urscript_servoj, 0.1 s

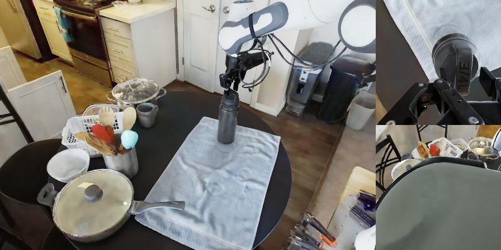R joints -16 34 -6 -90 5 125 -13, 654 -245 276, 0 1 -100, 17 99 1, 50. Camera 209 552 834, 50 -58 -64, -76 -65 -1
servoj([-0.2725, 0.5982, -0.1066, -1.5765, 0.0809, 2.1777, -0.2302])
rq_move(111)

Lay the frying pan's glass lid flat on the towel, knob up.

servoj([-0.2386, 0.5061, -0.0884, -1.6405, 0.0675, 2.1756, -0.2018])
rq_move(110)
